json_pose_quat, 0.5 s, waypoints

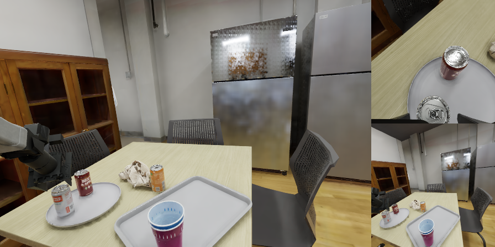R 427 255 123, 61 37 -70, 51 -86 0, 74. Camera -31 -349 452, 94 24 -23, 23 -97 -8
{"arm": {"position": [0.427, 0.255, 0.123], "rotation": [0.101, -0.888, -0.247, -0.374], "gripper": 0.074}}

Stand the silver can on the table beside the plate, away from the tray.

{"arm": {"position": [0.445, 0.265, 0.074], "rotation": [0.104, -0.888, -0.249, -0.374]}}
